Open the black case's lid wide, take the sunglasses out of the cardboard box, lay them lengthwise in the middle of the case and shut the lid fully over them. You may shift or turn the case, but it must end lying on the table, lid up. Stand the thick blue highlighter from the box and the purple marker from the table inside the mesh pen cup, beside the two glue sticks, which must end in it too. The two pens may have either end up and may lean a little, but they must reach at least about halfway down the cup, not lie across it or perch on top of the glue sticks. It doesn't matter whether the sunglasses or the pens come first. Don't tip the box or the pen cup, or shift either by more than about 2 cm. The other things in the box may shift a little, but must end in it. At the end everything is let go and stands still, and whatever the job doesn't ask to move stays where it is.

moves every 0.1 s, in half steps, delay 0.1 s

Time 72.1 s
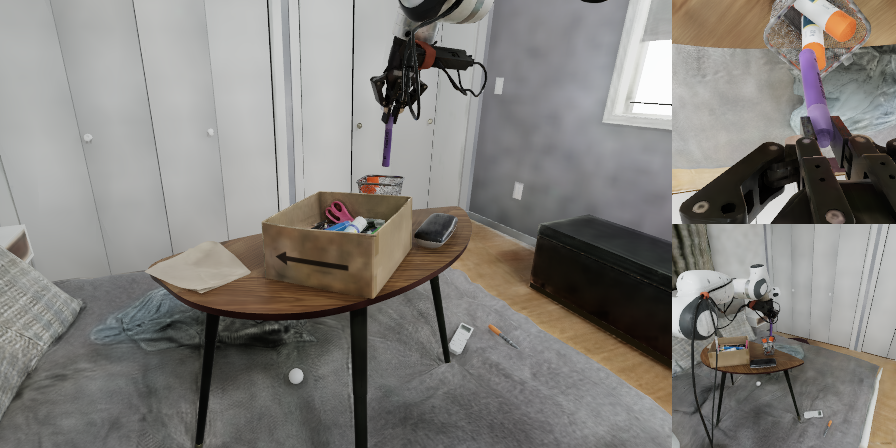C518 R531518488479592532408492462017e612467367

hold
R501498497
hold
hold
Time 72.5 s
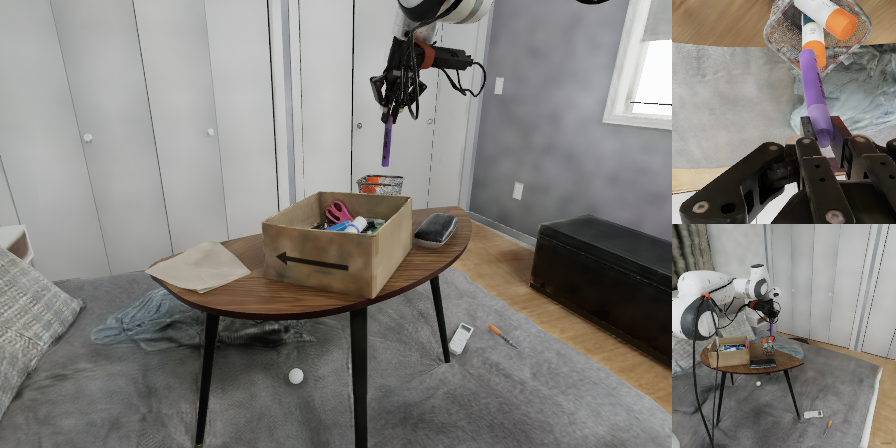C518 R531518489479592532408492462017e612467367

hold
hold
hold
hold
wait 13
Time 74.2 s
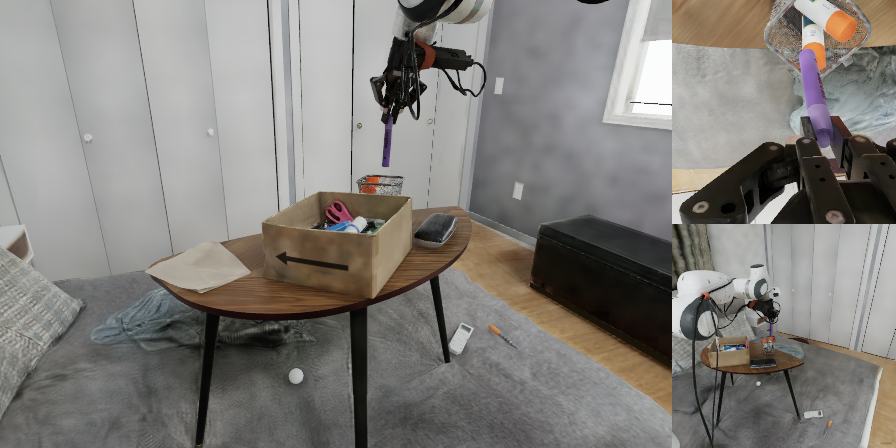C518 R531518488479592532408492461017e612467367

hold
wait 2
R499528503
R499558503
R499584503
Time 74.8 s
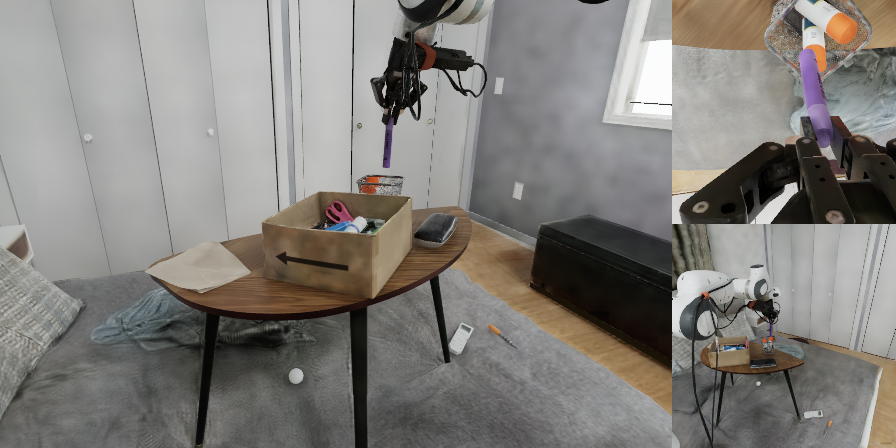C518 R532520488479592532408492461017e612467367

R498598504
R498594504
R496582505
R495568506
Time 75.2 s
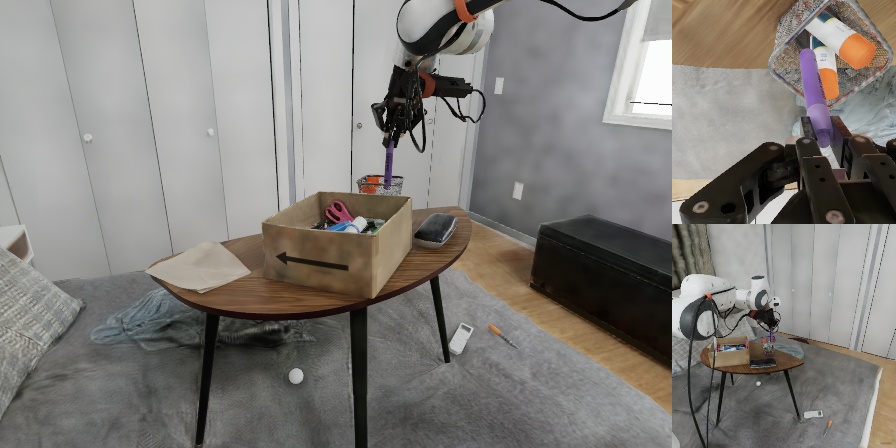C518 R532533487479593531408493461017e612467367

R496542508
R494534509
R494528512
R494528512
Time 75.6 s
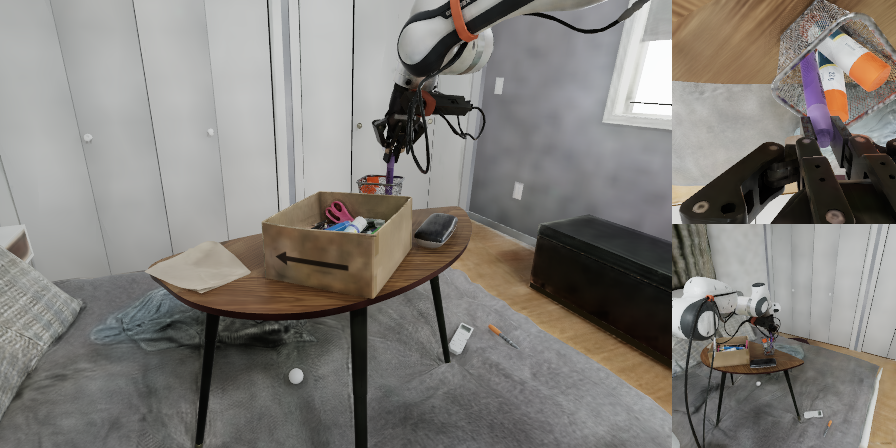C518 R532541487479593531408493461017e612467367

R492528513
R492526513
R492526513
R492524513
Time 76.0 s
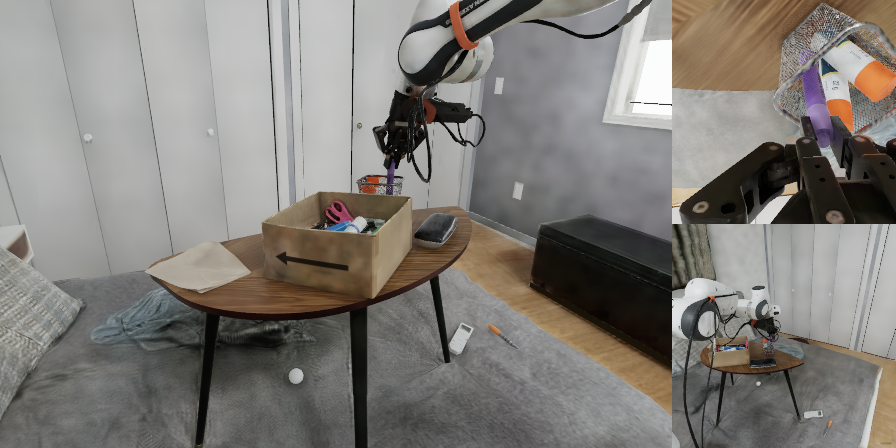C518 R533544487479593531408493461017e612467368

R490524514
R490518514
R490512514
R490506514
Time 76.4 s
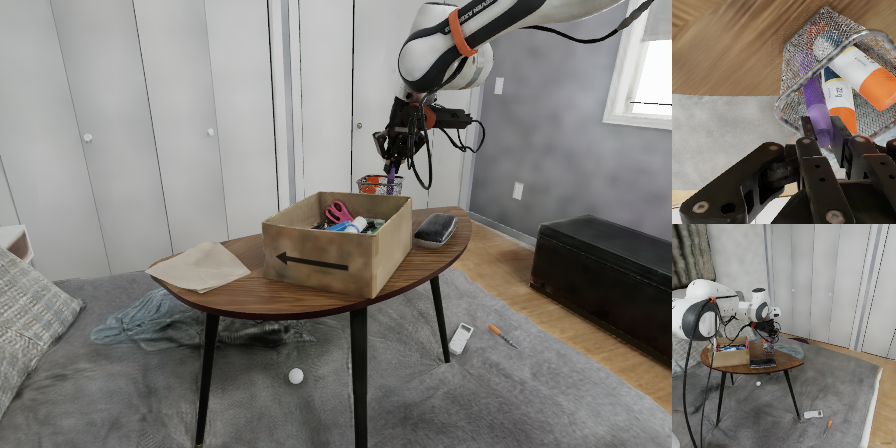C518 R533547487479593531408493461017e612468368

R492504513
R491504511
R492502510
R495500506
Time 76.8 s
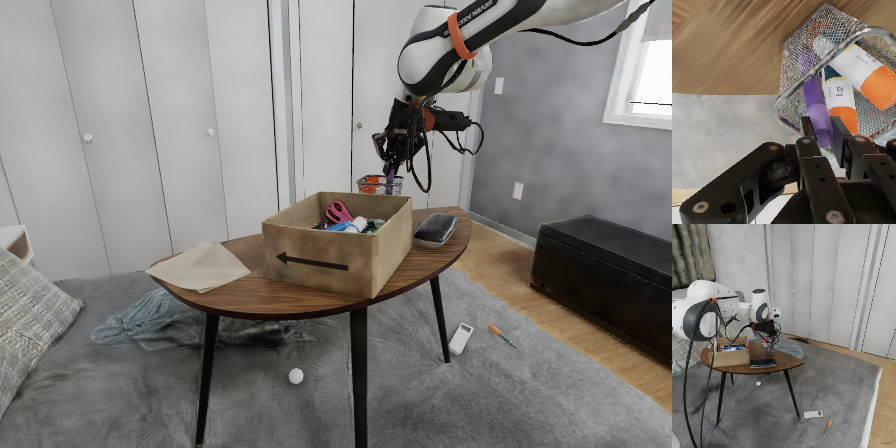C518 R532548487479592532408492461017e611468369

R495498506
R496496505
R497496502
hold
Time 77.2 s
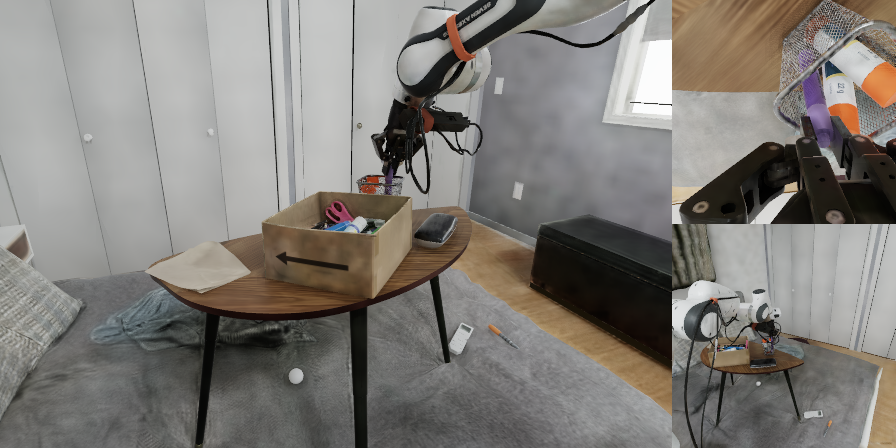C518 R532548488479592533408492461017e611469369

hold
hold
hold
hold
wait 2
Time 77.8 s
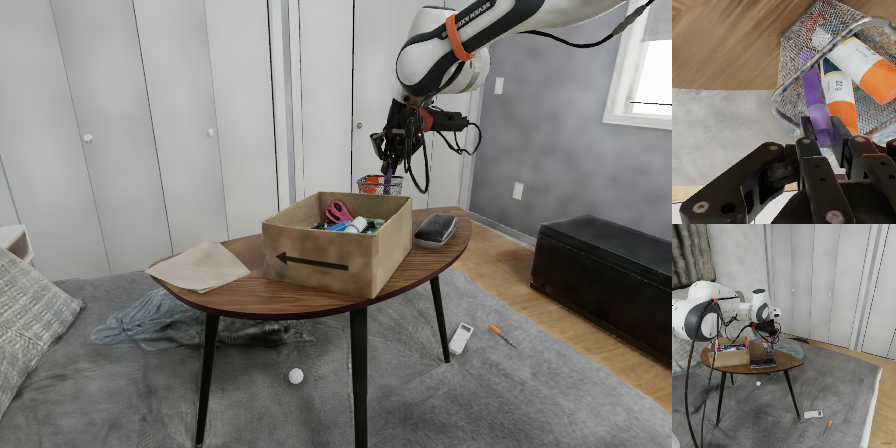C518 R531547489478592533408492461017e611469369

hold
hold
hold
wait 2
R502500499498502501514
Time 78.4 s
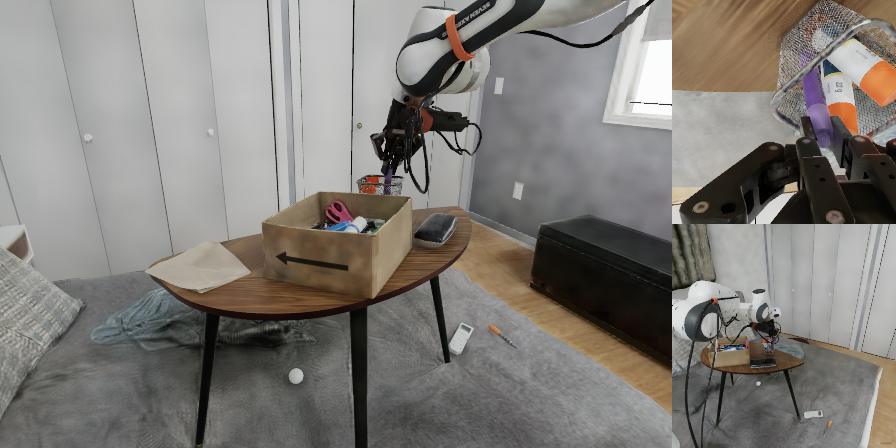C518 R531548488479592532408492462017e611469369

R500498500500502500511
R500498500500502500511
R500500500500500500505
R502476496
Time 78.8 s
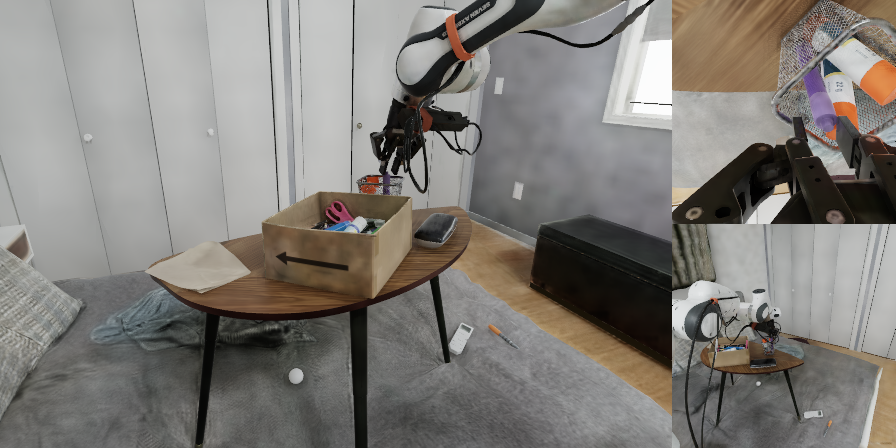C518 R531547488479592532408492462029e611469369

R505452494
R493436469499508498500
R482430442501516497500
R467452418502524496500
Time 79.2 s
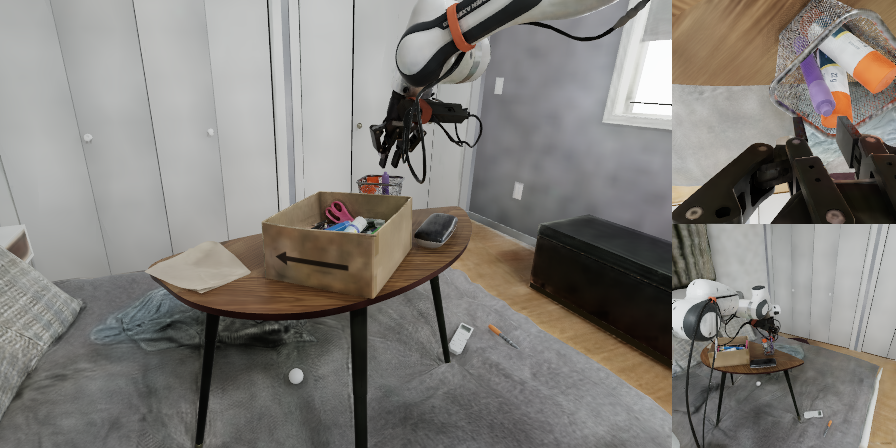C518 R531542487480592533407492464029e611468368

R460476404502528496500
R461500398501530494500
R481510420501524494500
R485512423501524494500
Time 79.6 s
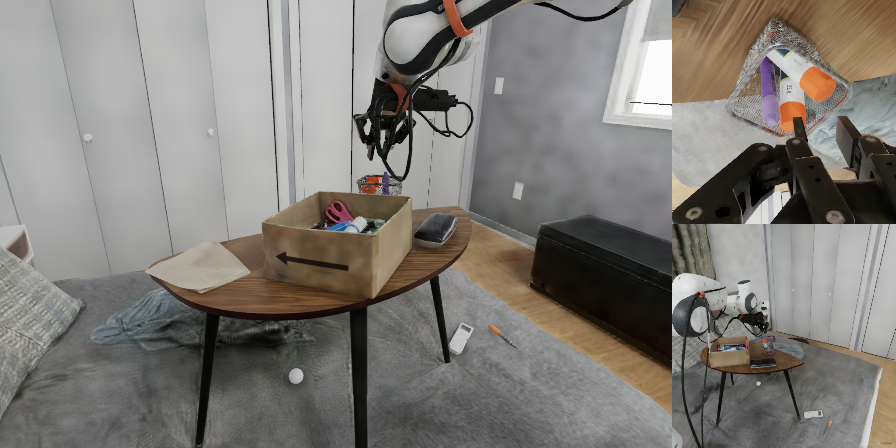C518 R523537476486592535403494477029e609465362

R487510421501526494500
R481510413503530493500
R485506425502524496500
R481506423502524496500
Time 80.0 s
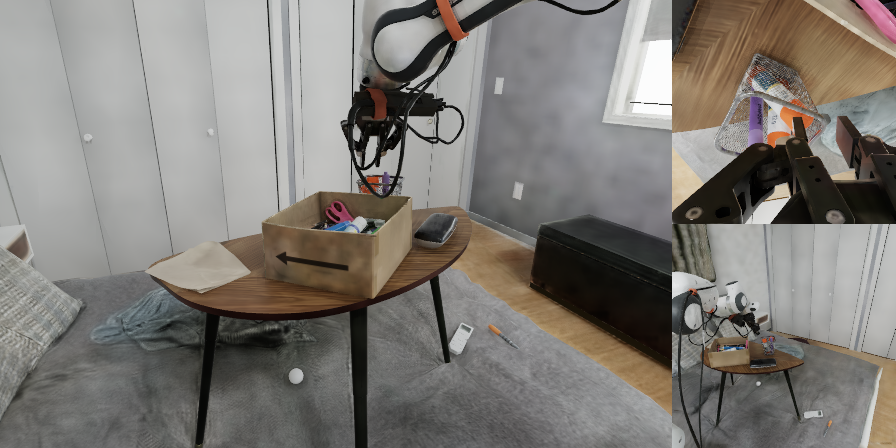C518 R518539465493593537401497490029e607463357

R481506420502526496500
R478508413502530496500
R484506428502522496500
R480506426502522496500
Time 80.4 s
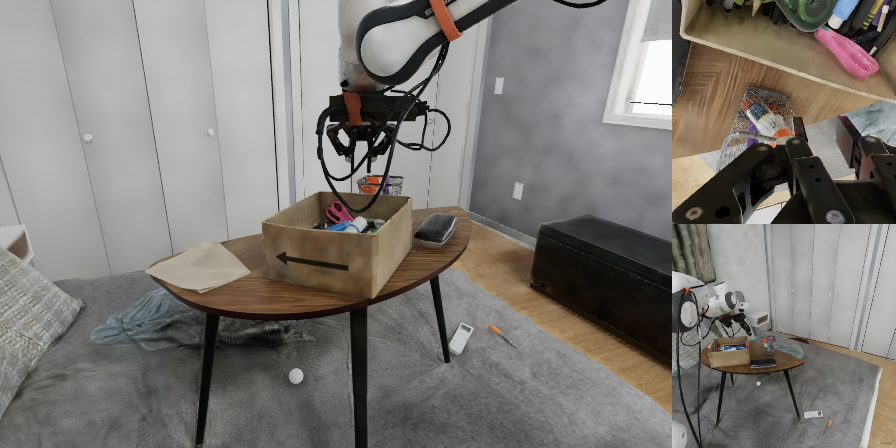C518 R512540455500592538400499503029e605463353

R479506424502526496500
R474506416501528494500
R478504433502522496500
R471502433502522496500
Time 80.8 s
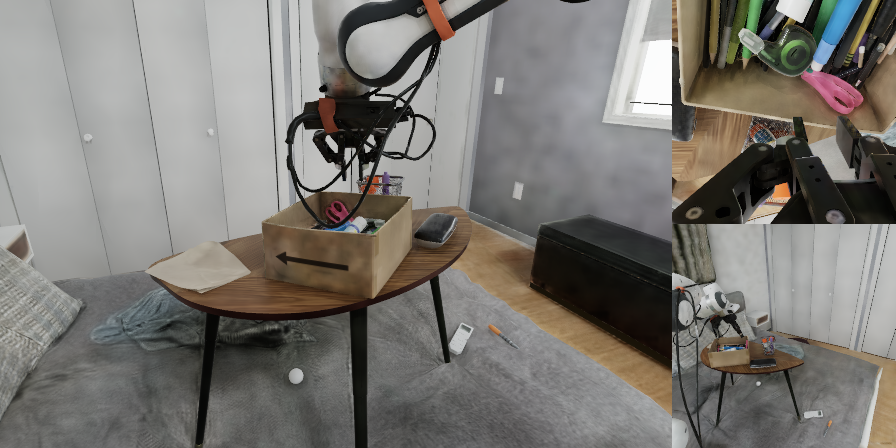C518 R508541443507592538401501516029e602463350

R468504432502526496500
R463508429502528496500
R462510441502522496500
R462512449502518496500
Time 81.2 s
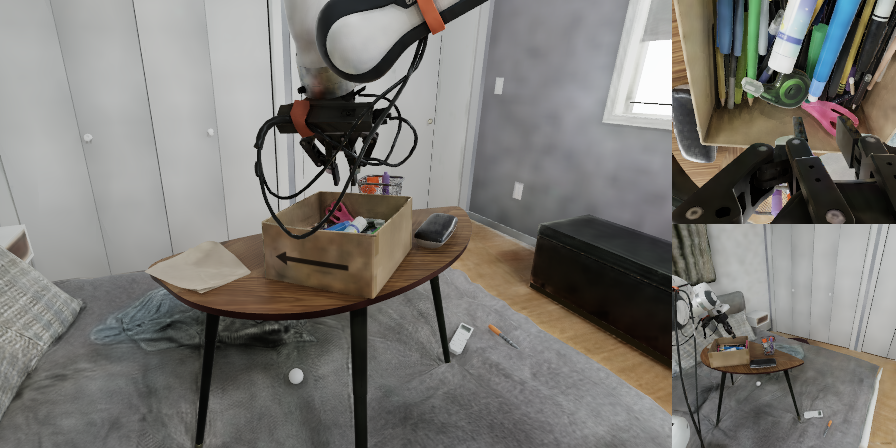C518 R504541432514592538404503529029e599463347

R466510458502516496500
R469510463501514497500
R472508466501512497500
R475508471501510497500
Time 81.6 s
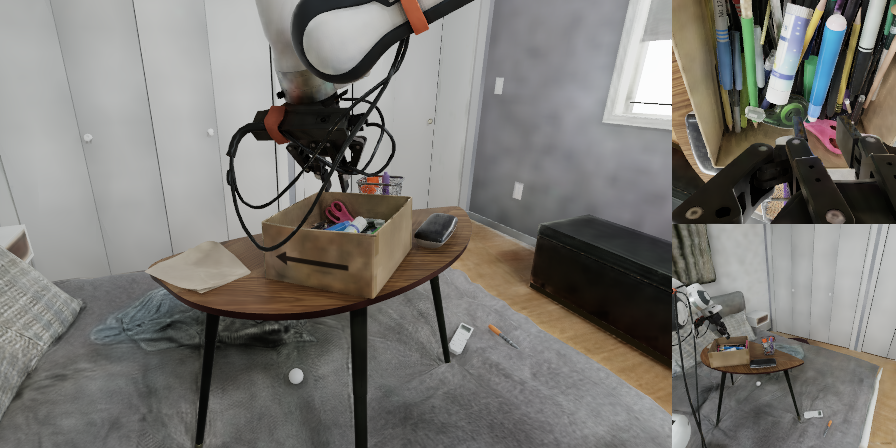C518 R501542425519591537407504538029e595465346

R477508474501508497500
R480508478501506497500
R481508479499506498500
R481508479
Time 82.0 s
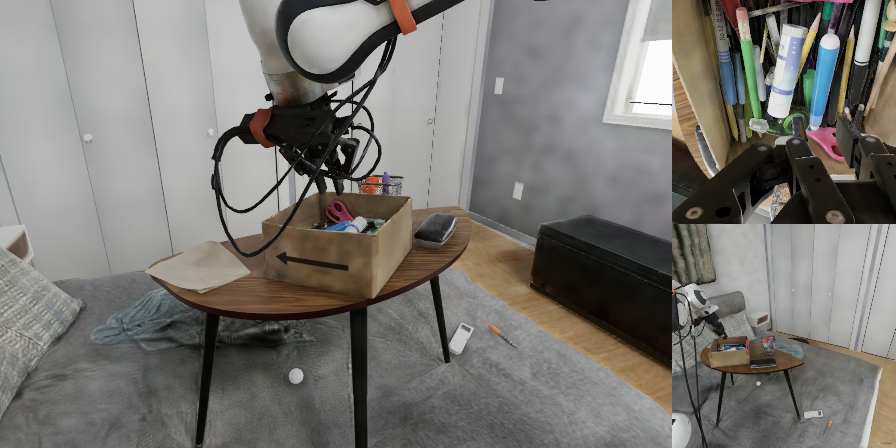C518 R499542422522591537410505542029e593467346

R481506479500504500500
R483506483
R485506486
R489506491
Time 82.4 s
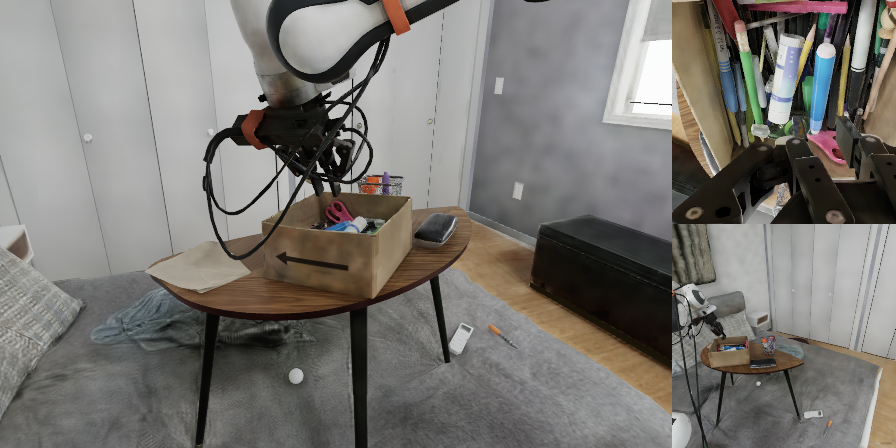C518 R497542420523590536411504545029e591467346

R490508492
R492508491
R492508491
R493506493
R495504496
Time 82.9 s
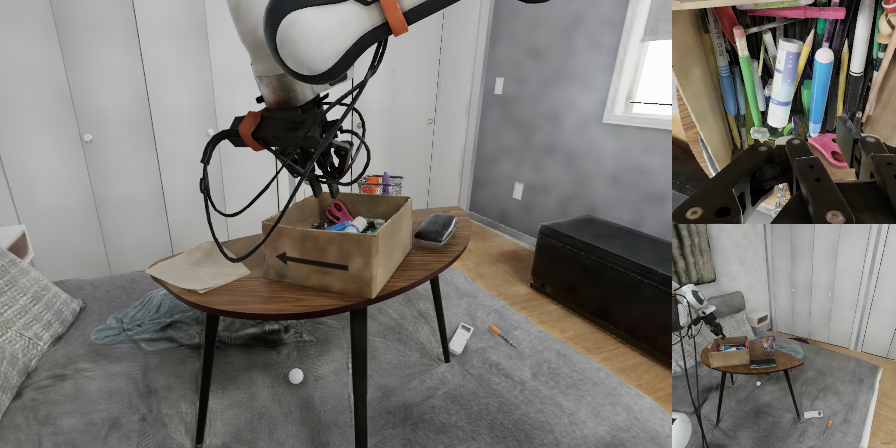C518 R497542419523590536411505545029e591468346

hold
hold
hold
hold
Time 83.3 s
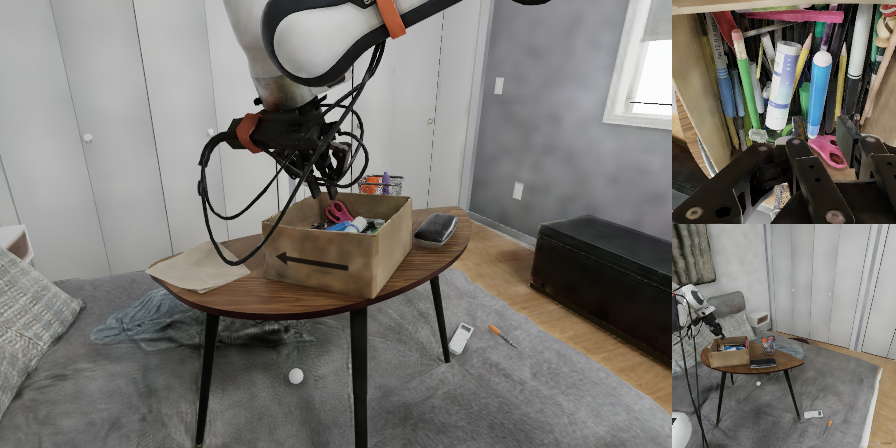C518 R496543419523590537411505544029e590468345

hold
hold
hold
hold
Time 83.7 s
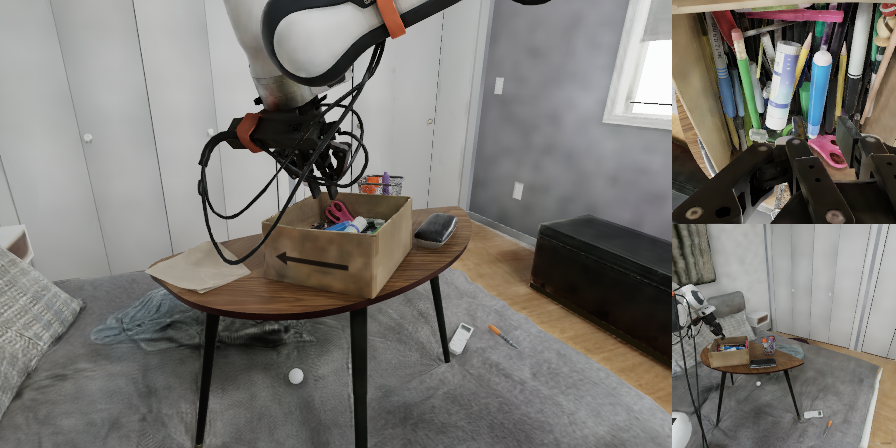C518 R496543419523590536411505545029e590468345

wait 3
R496528508
R492554513
R490566517
R489572520
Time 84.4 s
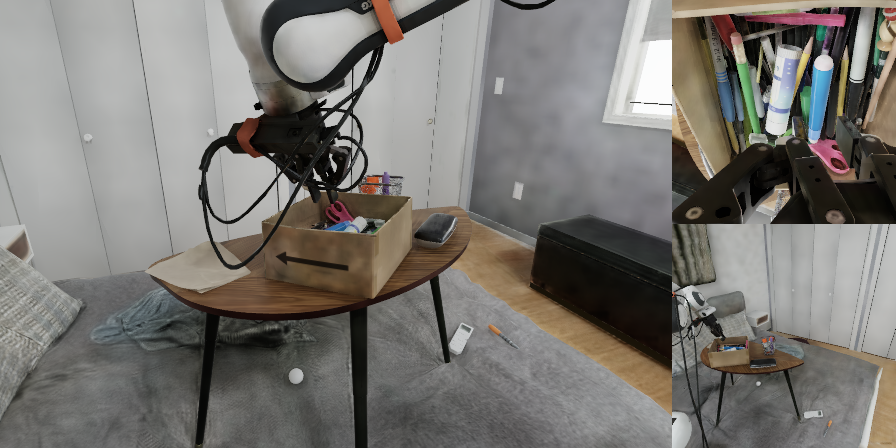C518 R496546419523590536411506545029e589469346

R494566519
R497554517
R499536513
R504528512
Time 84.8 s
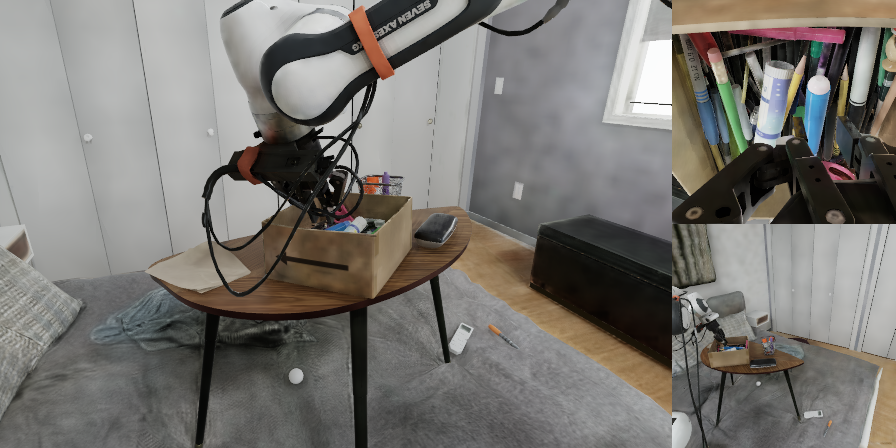C518 R495555422524590535410507544029e586472348

R505524511
R507524510
R506522508
R506522508
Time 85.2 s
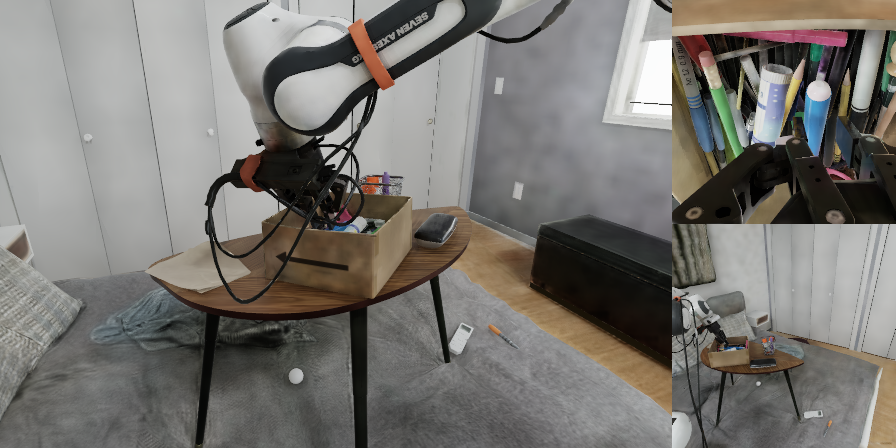C518 R495558423524590535410507544029e586473348

R507524510
R507524510
R507524510
R506518508
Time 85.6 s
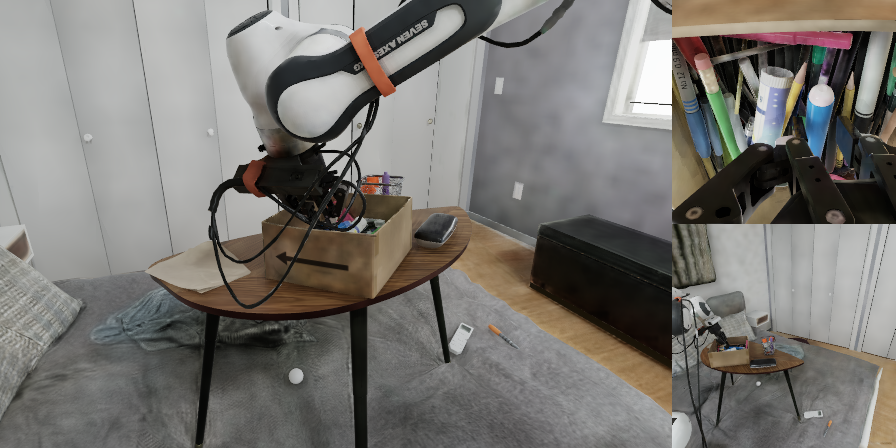C518 R496560424524591535410507544029e586473349

R505514507
R503510505
R503508505
R503508505
R503508505
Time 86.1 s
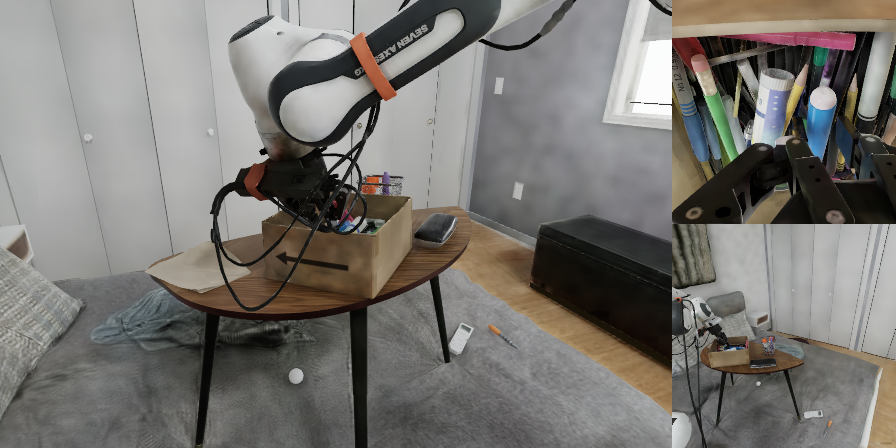C518 R496561424524591535410507544029e586473349

R503506505
R504502502
R502496499
R502494496
